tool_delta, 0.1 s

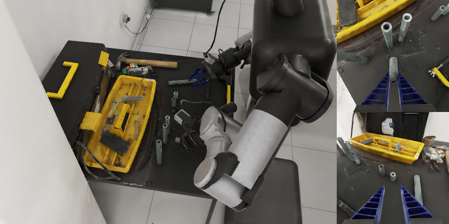R 116 1001 982, -87 39 -31, -34 1 94, 38. L 69 996 651, -39 85 36, 68 0 73, 19. Camera 1080, 1 78 63, 100 -1 0

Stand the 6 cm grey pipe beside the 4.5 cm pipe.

R488524482490493504501 L520509497505488490486
